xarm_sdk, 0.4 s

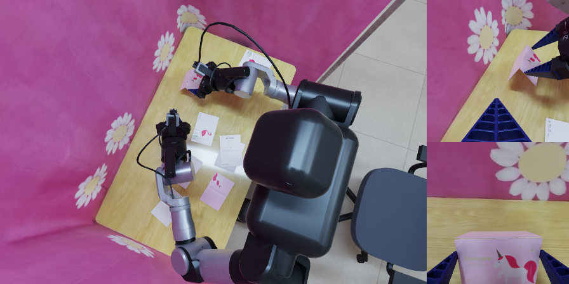R 424 -321 97, 82 2 -57, 1 -100 -2, 93. L 434 -143 190, 39 -83 -39, -92 -36 -15, 0. Camera 185 85 1193, 6 -16 -99, -94 -33 -1
right.set_servo_cartesian([424.1, -321.0, 97.4, -178.0, -55.2, -1.3])
right.set_gripper_position(767)
left.set_servo_cartesian([433.6, -143.0, 189.5, -159.2, -65.3, -87.6])
left.set_gripper_position(0)

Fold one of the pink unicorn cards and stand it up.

right.set_servo_cartesian([427.4, -321.6, 69.6, -178.8, -55.5, -1.5])
right.set_gripper_position(713)
left.set_servo_cartesian([433.5, -143.2, 189.7, -159.3, -65.3, -87.5])
